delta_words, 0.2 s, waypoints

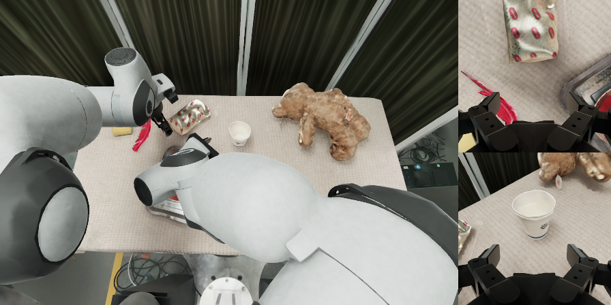R -37 736 322, 48 65 60, 74 7 -67, 85. L -242 746 420, 1 100 2, 64 1 -76, 85. Camera 837, -1 92 39, 100 1 0

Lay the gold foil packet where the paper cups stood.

R right 11 down 10 ccw 3 tipright 3 open 1 L right 16 down 8 away 20 tipnear 1 tipleft 1 open 1
